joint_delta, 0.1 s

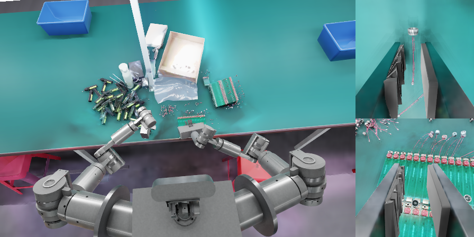R joints 136 -81 -142 -86 -4 85 55, 528 -77 87, 77 14 -62, 15 -99 -4, 17. L joints 40 87 -38 -62 -35 102 42, 512 190 16, 0 0 -100, -99 17 0, 12. Camera -105 10 1381, 46 -2 -89, -8 -100 -2

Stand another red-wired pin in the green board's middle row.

R500500500500500500500501 L501496499495500502502499
